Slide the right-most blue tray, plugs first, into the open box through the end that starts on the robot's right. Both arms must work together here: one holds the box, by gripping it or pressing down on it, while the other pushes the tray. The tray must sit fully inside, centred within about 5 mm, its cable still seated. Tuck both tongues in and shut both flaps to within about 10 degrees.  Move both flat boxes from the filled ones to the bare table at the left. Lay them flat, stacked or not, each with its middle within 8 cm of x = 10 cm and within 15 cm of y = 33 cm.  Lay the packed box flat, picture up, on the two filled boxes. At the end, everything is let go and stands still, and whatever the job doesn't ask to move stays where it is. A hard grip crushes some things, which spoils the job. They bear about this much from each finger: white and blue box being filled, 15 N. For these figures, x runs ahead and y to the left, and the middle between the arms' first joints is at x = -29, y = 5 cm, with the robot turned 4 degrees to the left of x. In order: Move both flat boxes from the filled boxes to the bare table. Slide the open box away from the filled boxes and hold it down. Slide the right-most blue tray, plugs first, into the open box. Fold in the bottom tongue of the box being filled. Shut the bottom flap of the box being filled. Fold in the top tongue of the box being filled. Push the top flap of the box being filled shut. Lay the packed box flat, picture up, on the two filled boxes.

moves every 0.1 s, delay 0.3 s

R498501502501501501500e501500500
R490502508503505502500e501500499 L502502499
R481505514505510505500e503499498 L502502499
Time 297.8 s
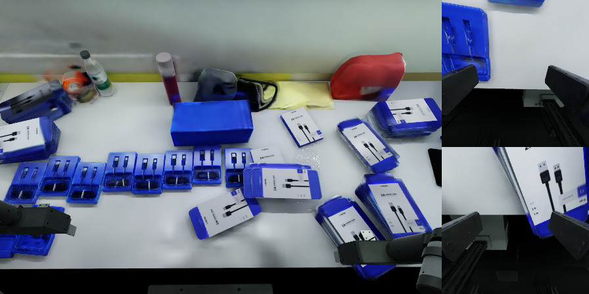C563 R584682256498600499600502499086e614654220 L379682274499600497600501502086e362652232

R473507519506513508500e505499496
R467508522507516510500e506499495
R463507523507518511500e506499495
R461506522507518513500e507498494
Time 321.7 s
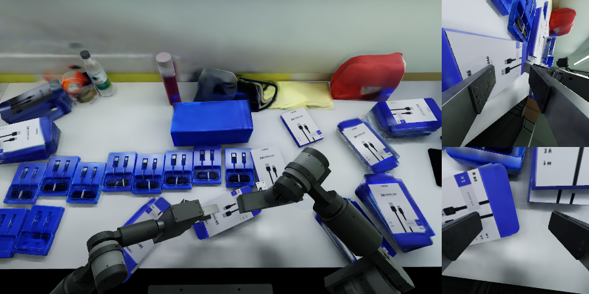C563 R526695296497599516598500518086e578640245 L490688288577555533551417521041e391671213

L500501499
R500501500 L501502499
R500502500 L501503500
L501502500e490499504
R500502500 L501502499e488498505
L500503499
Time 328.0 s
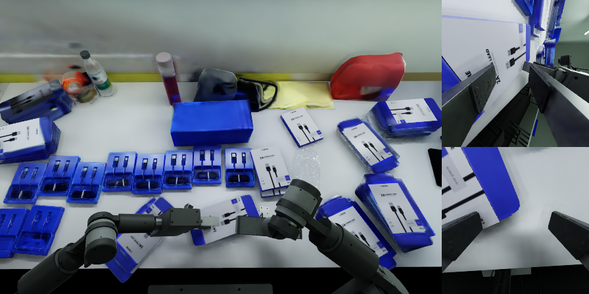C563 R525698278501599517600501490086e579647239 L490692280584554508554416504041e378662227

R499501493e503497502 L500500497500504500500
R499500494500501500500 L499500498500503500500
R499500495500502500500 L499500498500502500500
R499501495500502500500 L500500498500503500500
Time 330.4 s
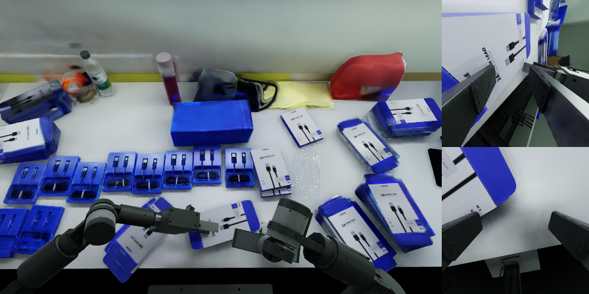C563 R523698268504599516597500477086e578649238 L490692276584554494554416496041e378658232

hold
R500492509
R500484517500501500500
R499488518
R498496515500502500500
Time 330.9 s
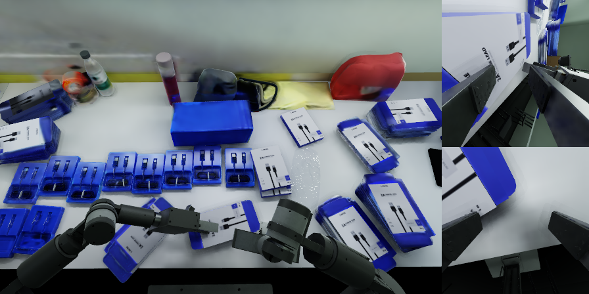C563 R523697269504599516597500477086e578648239 L489692276584554494554416496041e378658232

R497499514
R497499514
R497500514500501500500
R497500514
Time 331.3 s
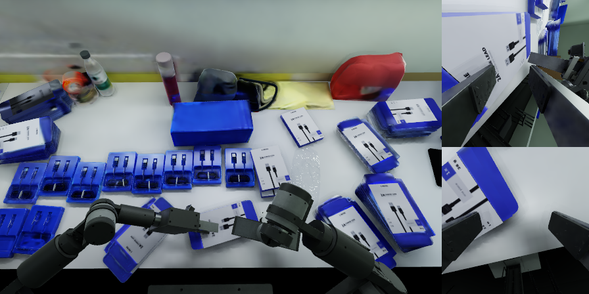C563 R523694276506599516597499474086e576644242 L489692276584554494554416496041e378658232

R498499512500501500500
R498499512500502501500
R498500514
R497500514500501500500
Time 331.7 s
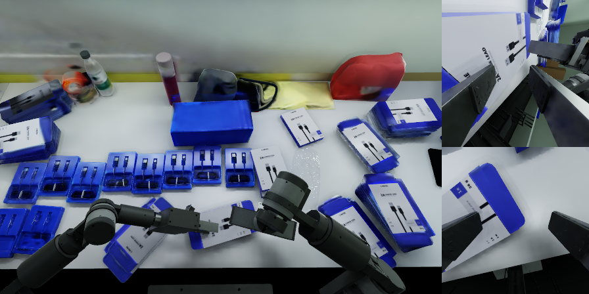C563 R522694281506599516596499473086e574642243 L489692276584554494554416496041e378658232

R497499514
R497499514500501500500
R497500514500502500500
R497500512
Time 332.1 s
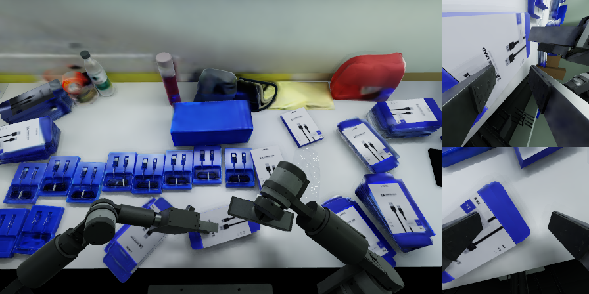C563 R522694286506599515596499471086e573639245 L489692276584554494554416496041e378658232

R498500512
R498501513500501500500
R497502514500502500500
R497502514
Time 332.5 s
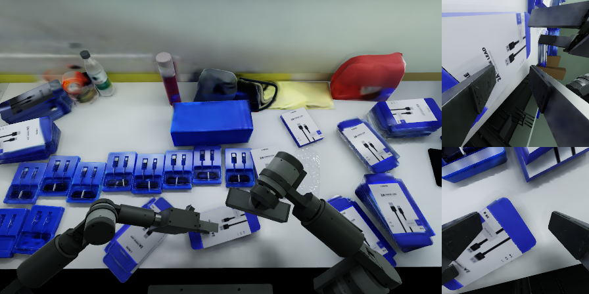C563 R521694292506599515595499469086e570636246 L489692276584554494554416496041e378658232

R497502514501501500500
R498501511
R499506505
R500512501
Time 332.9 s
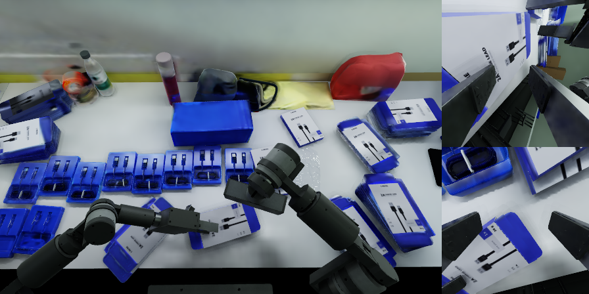C563 R519695298506599515594499467086e567633247 L489692276584554494554416496041e378658232

R500513500
R501510496
R503508491
R505505488
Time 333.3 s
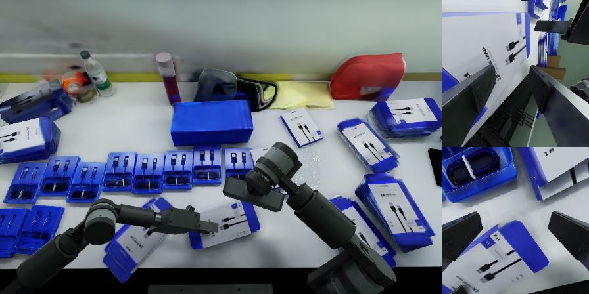C563 R519699300506599516594499467086e566634247 L489692276584554494554416496041e378658232

R508502488
R506501491
R507501491
R508500489
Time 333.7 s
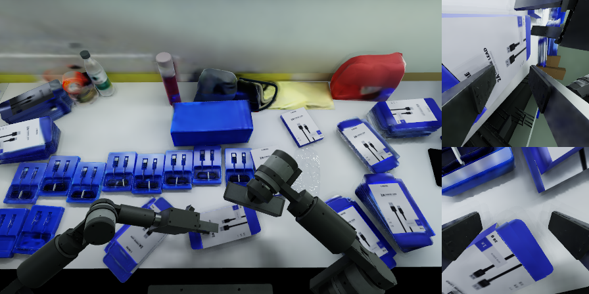C563 R520700296505598517594500467086e569637246 L489692276584554494554416496041e378658232

R506501492
R505501492
R505500490
R506500489
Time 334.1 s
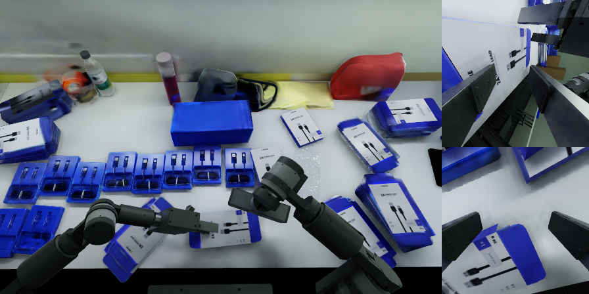C563 R522700293505598517594500467086e572640244 L489692276584554494554416496041e378658232

R506500488
R504493497
R501486506
R497478511505497499500
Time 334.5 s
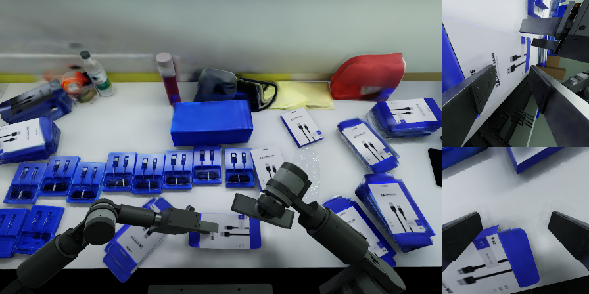C563 R525700288506598517594500467086e575641244 L489692276584554494554416496041e378658232

R494473513509494499500
R493472514511493499500
R493472514511493498500
R496484508506496499500
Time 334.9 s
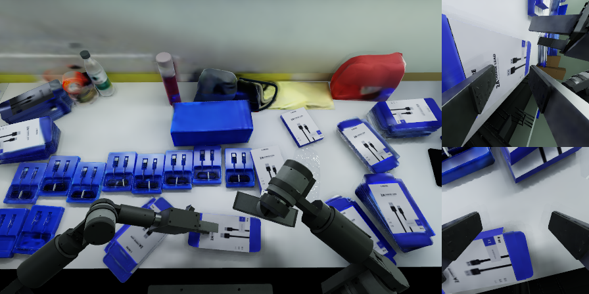C563 R525694291506598521595501470086e576639245 L489692276584554494554416496041e378658232

R499496502
hold
hold
hold
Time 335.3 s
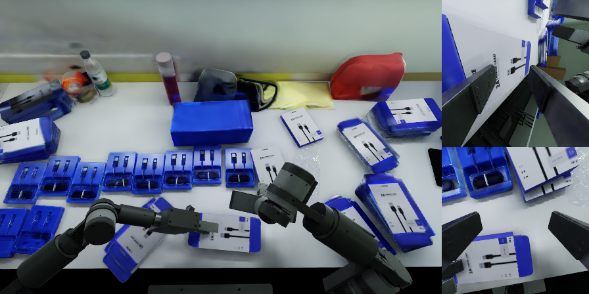C563 R522685295505594532597502477086e575636247 L489692276584554494554416496041e378658232

R498501505502499500500e499499500
R494504517506498499500e499498501
R490507531511495499500e499496502
R487508541515492498500e500496502
R486508545516491497500e499495502
R484506544516489497500e499495502
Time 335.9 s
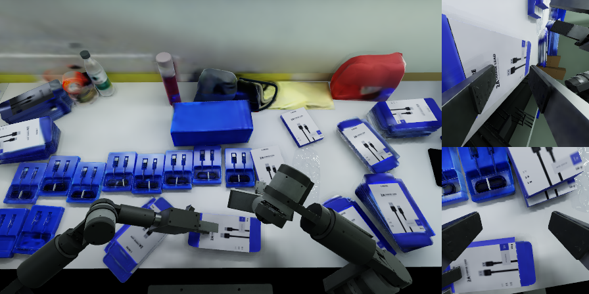C563 R521687300505592538598503480086e575636247 L489692276584554494554416496041e378658232

R486504539515489497500e500496502
R489502530512491497500e501497501
R493501518507494498500e500498501
R498501506503497499500e501500500
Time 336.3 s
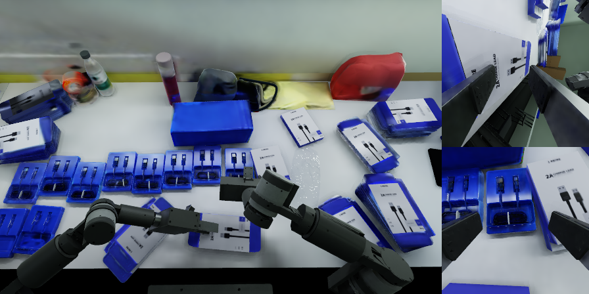C563 R513690320500579561600502497086e575634248 L489692276584554494554416496041e378658232

hold
hold
hold
hold
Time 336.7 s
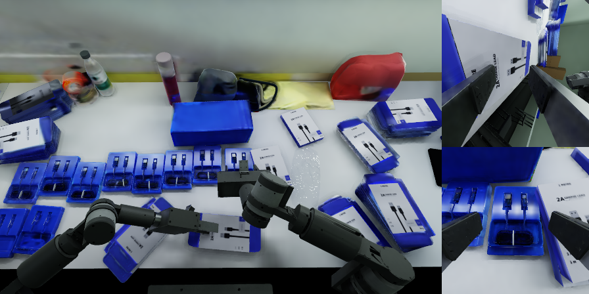C563 R512690325499575566600500503086e575633248 L489692276584554494554416496041e378658232

R500506502500501500474
R500511503500501500474
R500514502500501500490
R500514502
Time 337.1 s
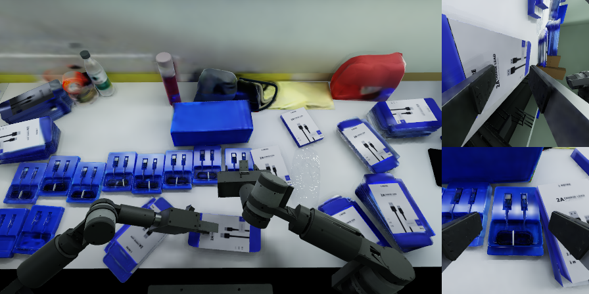C563 R513691325499575566600499502070e575634248 L489692276584554494554416496041e378658232

R500514503e498496502
R500514503e498494503
R500510502
R501509501
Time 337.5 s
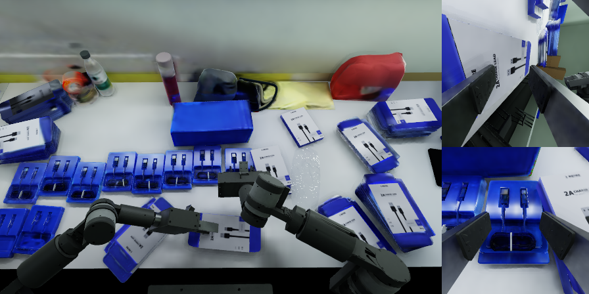C563 R513696326500575566600499501062e574635247 L489692276584554494554416496041e378658232

R500505500500501500520
R500502500500501500520
R500501500500500500507
R500500500500500500506
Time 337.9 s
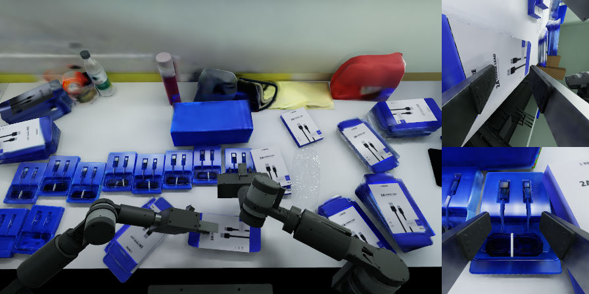C563 R513700327500575566600500501074e573634247 L489692276584554494554416496041e378658232

R500500500500500500506
R500500495500500500506
R500499491500500500506
R500499488500500500506
R501499487500500500506e507497502
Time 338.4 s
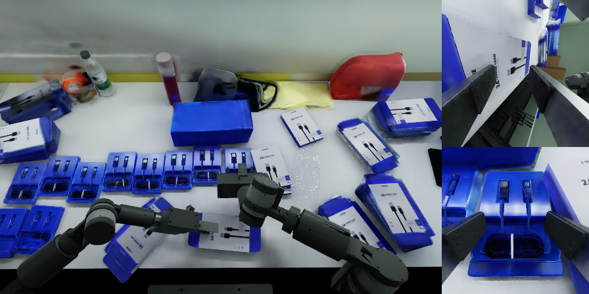C563 R512700326499575567600500501074e573634247 L489692276584554494554416496041e378658232

R501500492500500500506e505495503
R501500492500500500506
R500500488500500500506
R500499492500500500506
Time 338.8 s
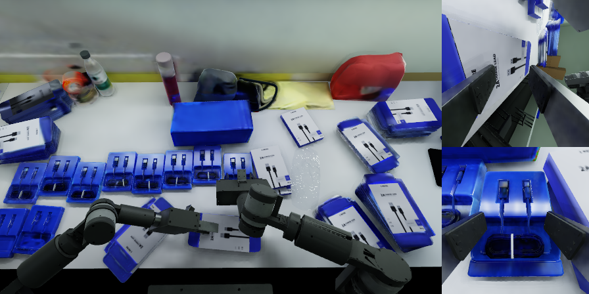C563 R511700321499575567600500501074e575635247 L489692276584554494554416496041e378658232

R501500492500500500506
R501500488500500500506
R500500492500500500506
R500500492500500500506
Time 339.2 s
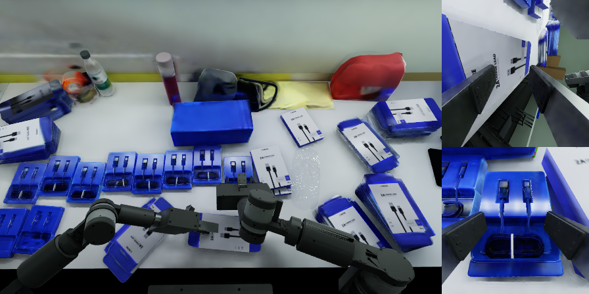C563 R511700318499575566600500501074e576635247 L489692276584554494554416496041e378658232

R500500488500500500506
R501500492500500500506
R500494492500500500506e501494503
R498489488500500500506e501492504
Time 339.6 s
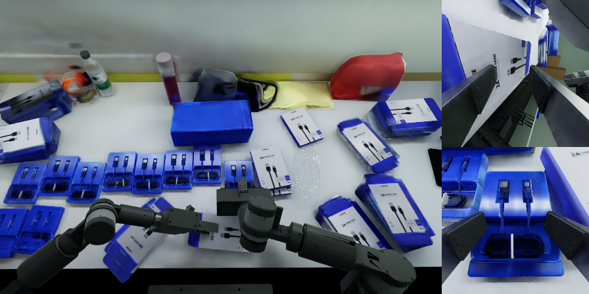C563 R511700314499575566600501501074e577635247 L489692276584554494554416496041e378658232

R496469491500500499506
R495451494500500499506
R501461496501492500506
R510480495500484501506e538505496
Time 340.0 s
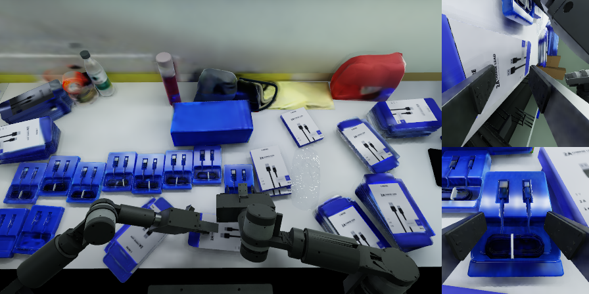C563 R512696309500575566600500501074e579634248 L489692276584554494554416496041e378658232

R517488496500484500506e544513490
R515488495500484501506
R514487495500483501506
R514487495500483500506e536508485
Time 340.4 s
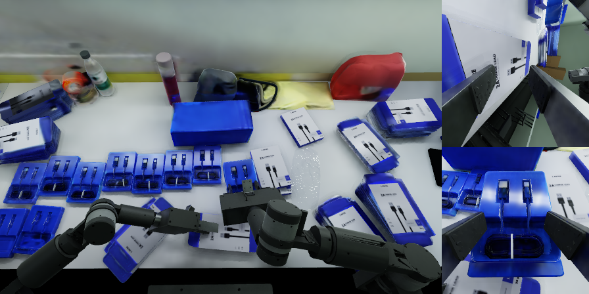C563 R514682307488575566598499519074e589631248 L489692276584554494554416496041e378658232

R514487495500484500506e532512482
R514489494499484501506
R514487495499483501506
R514486495500484501506e525505483
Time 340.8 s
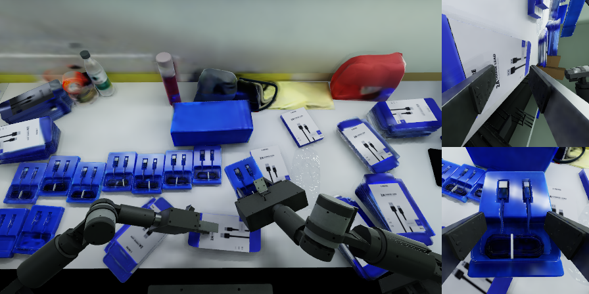C563 R519677305473575561591499541074e603632244 L489692276584554494554416496041e378658232

R514486495500484501506e519509483
R513489493499484501506
R514487494499484501506
R514487494499483500506
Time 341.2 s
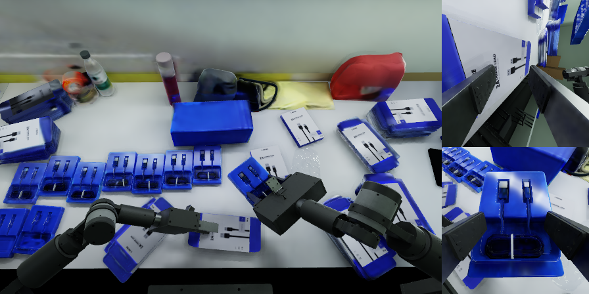C563 R525671301456575550574499567074e616633237 L489692276584554494554416496041e378658232

R514486495500483500506e505504494
R513486494500484501506e501507496
R512488493499484501506
R513487494499483501506
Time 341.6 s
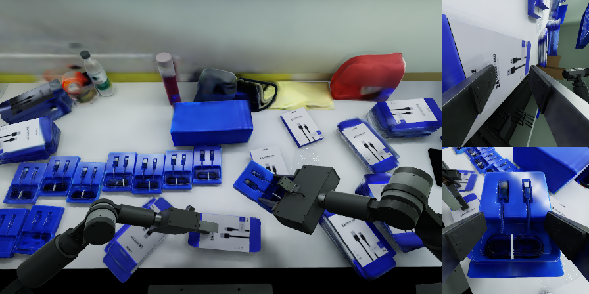C563 R531665300445575537555499584074e622633233 L489692276584554494554416496041e378658232

R513485494499483501506
R513486494500484500506
R513486494500484500506e491497510
R513486494499483500506e487496512
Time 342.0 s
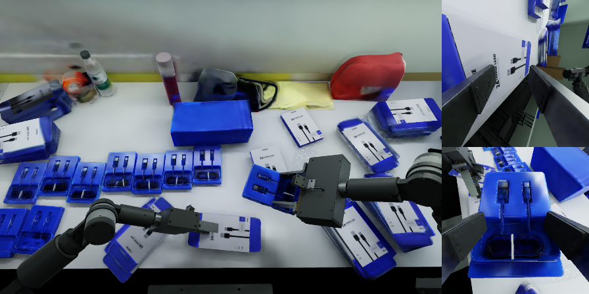C563 R536660296436574520531500595074e621632233 L489692276584554494554416496041e378658232

R506491496499490501506
R501496499500498501506
R500500500500500500506
R500500500500500500506
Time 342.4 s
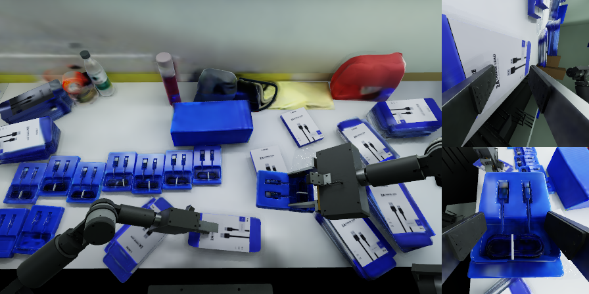C563 R541655294433574507511500599074e619630236 L489692276584554494554416496041e378658232

R500500500500500500506
R501505498500500500506e501503497
R504519494500500501506e505513489
R508538487500500501506e509524478
R512552480499500501506e512531468
R514558472499500501506e513532460
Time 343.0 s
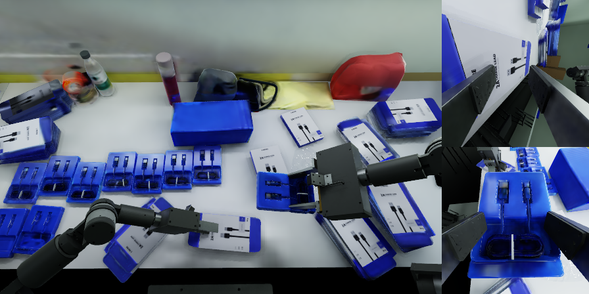C563 R541657293433574506510501600074e620632235 L489692276584554494554416496041e378658232

R516559467500501500506e514530454
R517555464500501499506e514524452
R516546465499500499506e512517457
R513535471499500499506e509511466
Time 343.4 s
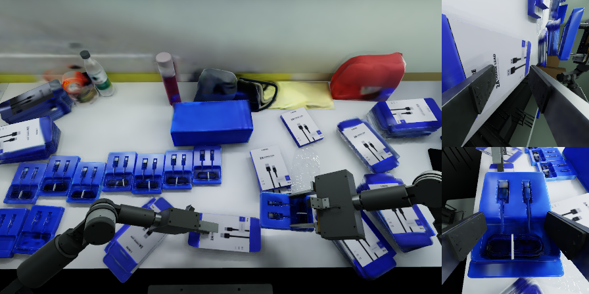C563 R546678283432573506510501600074e624643222 L489692276584554494554416496041e378658232

R509521482500500499506e505506478
R504508493500500499506e502502491
R500501499500500500506
R500500500500500500506
